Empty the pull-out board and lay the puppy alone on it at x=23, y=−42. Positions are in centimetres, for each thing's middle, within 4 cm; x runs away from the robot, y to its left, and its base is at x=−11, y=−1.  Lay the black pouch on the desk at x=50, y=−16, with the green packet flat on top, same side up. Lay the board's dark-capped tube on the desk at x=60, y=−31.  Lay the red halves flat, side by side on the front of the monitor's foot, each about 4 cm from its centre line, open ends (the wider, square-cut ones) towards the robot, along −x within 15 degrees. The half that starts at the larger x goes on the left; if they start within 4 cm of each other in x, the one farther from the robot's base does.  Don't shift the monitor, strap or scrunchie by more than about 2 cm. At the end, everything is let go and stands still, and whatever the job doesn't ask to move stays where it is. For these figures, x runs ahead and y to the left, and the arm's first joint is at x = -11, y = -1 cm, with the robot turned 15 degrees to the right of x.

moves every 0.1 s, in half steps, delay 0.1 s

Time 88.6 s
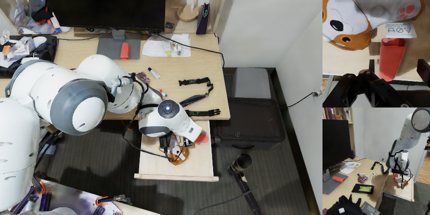C563 R535735332532595505489499599065e448591305

R535566498497508497500
R535562492
R531544492
R525530496
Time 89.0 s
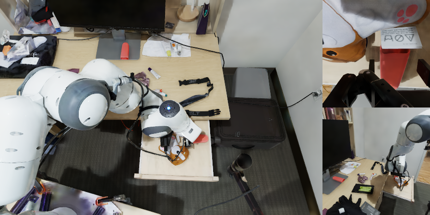C563 R537743333533594502493501600065e447599309

R520516499
R513508499
R510504497
R508504496
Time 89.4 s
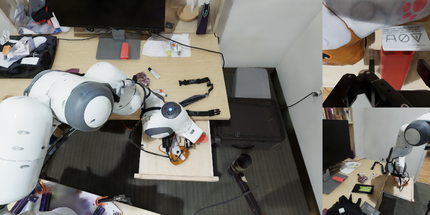C563 R539745333534594501494501600065e448602310

R507504494
R507504494
R507504494502502501460
R503504497502500501460
R500504500502500501460
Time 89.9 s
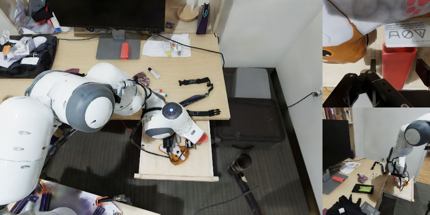C563 R540745332534594501495501600057e449603310

R499502502500498500460
R499500504500498500460
R497500501500498500460
R497500501498498499460
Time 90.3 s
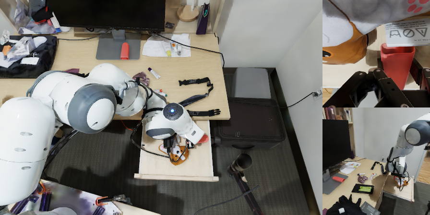C563 R540746332534594502495500600043e449603309

hold
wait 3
R498478499
R498456499
R494420504
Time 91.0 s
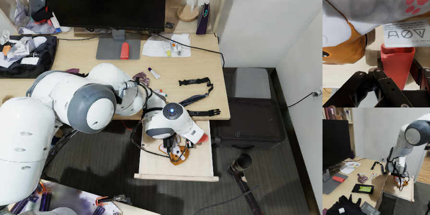C563 R540745333534594502494500600043e449602309

R487390506
R469366514
R452352521502504505490
R450388509502504507490
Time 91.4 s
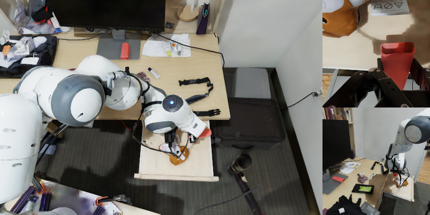C563 R542734337537593502492501600043e443597310

R455428494502506507490
R468464477499506508490
R480484469498506506490
R487488472496506505490
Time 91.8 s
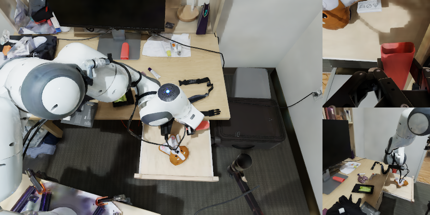C563 R537724340535593504492499600043e436588309

R489486479499506504490
R490484486
R489484494
R492488499
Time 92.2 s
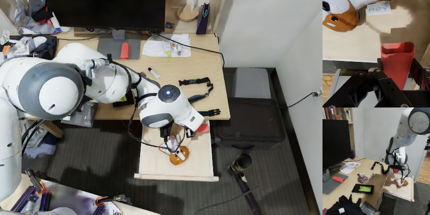C563 R536723337534594502494501600043e436587309

R496494500
hold
hold
R504506501
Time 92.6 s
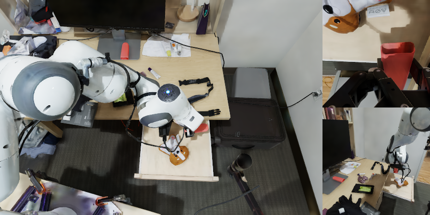C563 R535721337533594502494500600043e436585308

R504504501
R504504501
R504504501
R504504501
R504504501
R504504501
R483468523497486501490
R462430546497474503490
R433406571497462508490
R408392587500458511490
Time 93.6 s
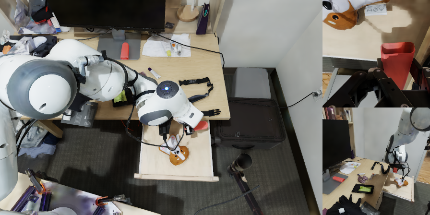C563 R534718341534594502488502599043e433583307

R400410580502460511490
R405434567500464511490
R413456555501466509490
R438474535500474506490
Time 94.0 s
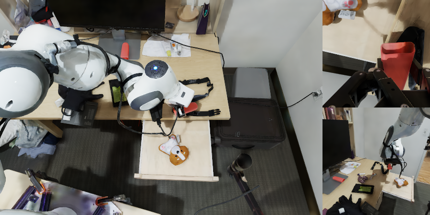C563 R521707355530595508469501595043e426575304

R440484535500476506490
R436490545500474506490
R428490556500470506490
R439490550502476507490
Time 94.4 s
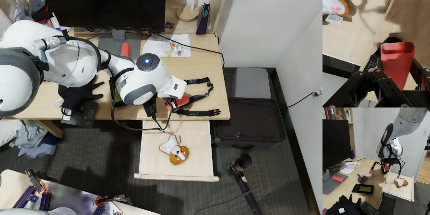C563 R513706361527596511459501591043e422573303

R439488556502476505490
R439486561502474505490
R434486569502470505490
R446486559502474505490
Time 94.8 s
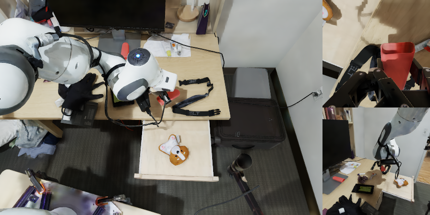C563 R504706369524596513449501586043e420572303

R445486563502474505490
R444486565502474505490
R437486573503470503490
R447486562503476503490
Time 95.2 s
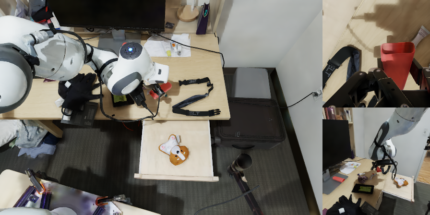C563 R495706378522596516439500579043e418572303

R445488563503474503490
R442490564503474503490
R437490573503470503490
R450492560503476503490
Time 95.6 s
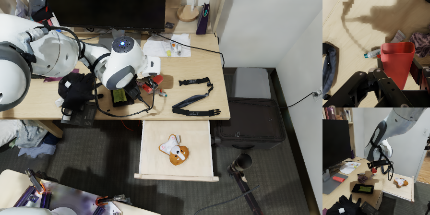C563 R486705386519596520430499572043e417573303

R448492564504474501490
R448494566504474501490
R441496574504470501490
R453498564502476501490
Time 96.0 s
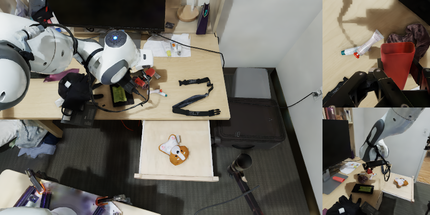C563 R477704394515596523422497563043e416573304

R454502566503476499490
R453504570503474499490
R443504579504470500490
R455504569503476499490
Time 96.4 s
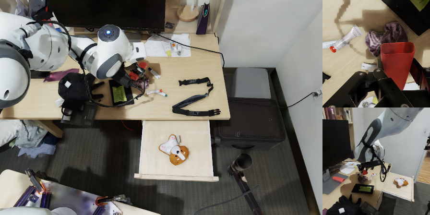C563 R469704402512596526416496554043e415574305

R453504570504476500490
R452504572505474498490
R445504580505470498490
R455504569505476498490
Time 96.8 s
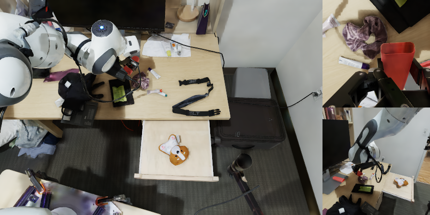C563 R460704411510595529410496544043e413577307

R455504571505476498490
R451504574505474498490
R444504582505472498490
R455504571505476498490
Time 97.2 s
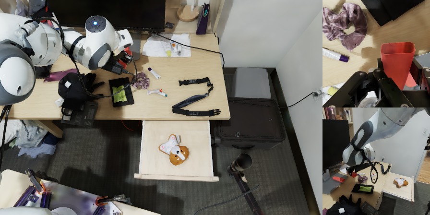C563 R452704419507595532406496533043e412580309

R454508572505476498490
R451510576505474498490
R442512583506472496490
R454512572505476498490
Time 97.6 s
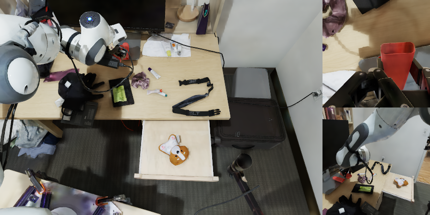C563 R443704427505594534403497522043e411584311

R454522572508476496490
R453532574508474496490
R447540580508472496490
R460536568508478496490
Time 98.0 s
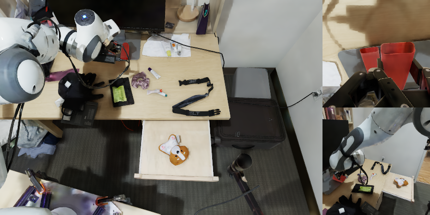C563 R435707435503593536401498511043e410590314

R471548566507482498490
R484552560507486498490
R489554558506488500490
R491552554506488500490
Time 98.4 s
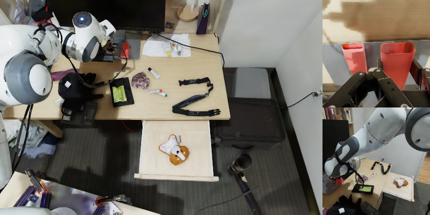C563 R429713441501593538400500503043e409598317

R496536545506492500490
R500530540506494502490
R501524537504496501490
R502520535504496501490
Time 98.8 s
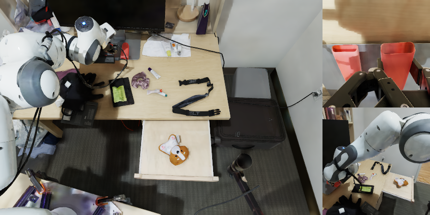C563 R428720445501592539400501501043e410606319

R503520531
R504518529
R505518527
R505518527
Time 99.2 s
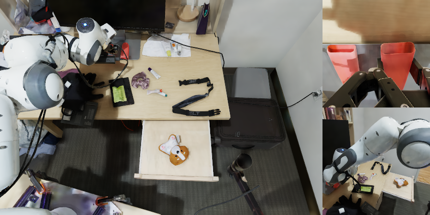C563 R428723447501592539400501499043e410611320

R505516525
R504512523
R506506519
R505502517
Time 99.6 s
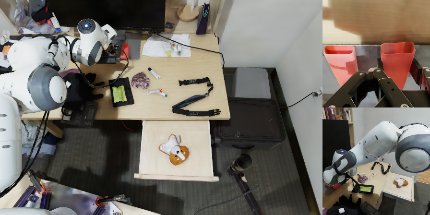C563 R428725448501592539400501499043e411614320

R505500517
R505498515
R505498515
R504500512501500503518
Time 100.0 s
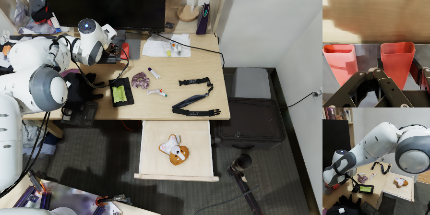C563 R428725449500592540400501499043e411615320

R503502510501500503518
R500502504501500503518
R497502501501500503512
hold
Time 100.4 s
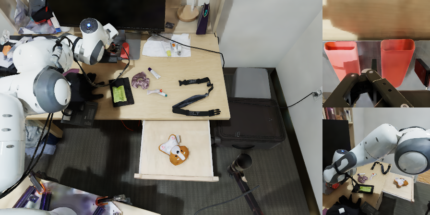C563 R429725451499592540400500499060e412617320

hold
hold
hold
hold
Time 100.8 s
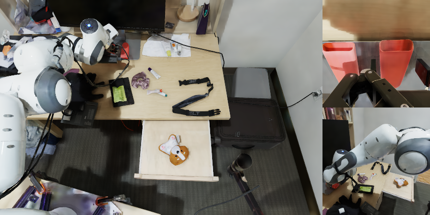C563 R428725451499592540400499499061e412617320

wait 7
R500480487
R502460477
R501434451496500499525
R497412427492500499525
R493400397487502501522
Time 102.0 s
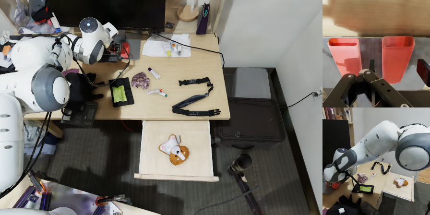C563 R429721450500591541400500498070e412612320

R492396373485502501512
R493402352483502500500
R495430375485502501500
R497436369485502501500
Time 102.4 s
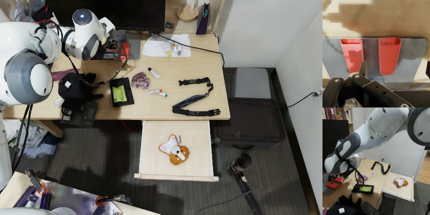C563 R428708439499593537400500498087e411593315

R499430370484502498500
R501418364484502498500
R500392379482500497500
R497372392481502499500
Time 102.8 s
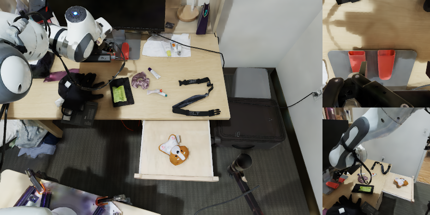C563 R429699425500595532400500498087e409578307

R498398420485502501500
R498434442489504502500
R499474457491506501500
R501498468492506499500
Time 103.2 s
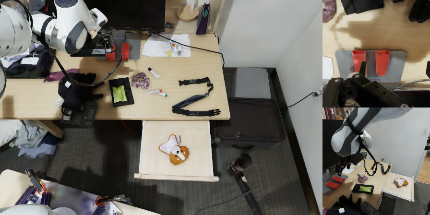C563 R428684417498596527400499496087e408567298

R503506475494506498500
R503502482494506498500
R502498488496504499500
R501494492
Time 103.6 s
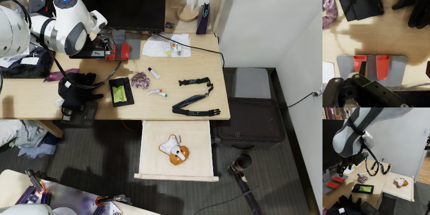C563 R428685414500597525400500498087e408566297

R500492496
R501494498
R501496498
hold
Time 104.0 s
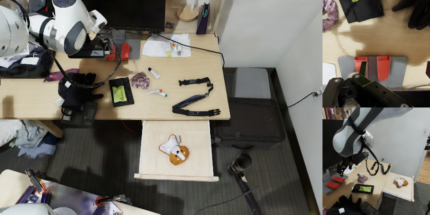C563 R428685413500597524400500499087e408565297

hold
hold
hold
hold
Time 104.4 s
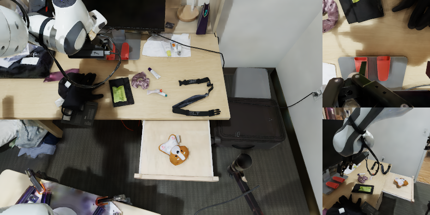C563 R428685413500597524400500499087e408565297

hold
hold
hold
hold
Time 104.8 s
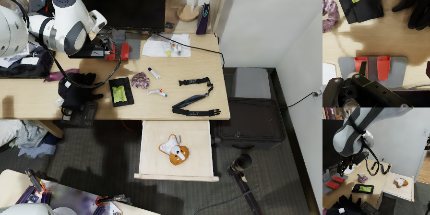C563 R428685413500597524400500499087e408565297

hold
hold
hold
hold
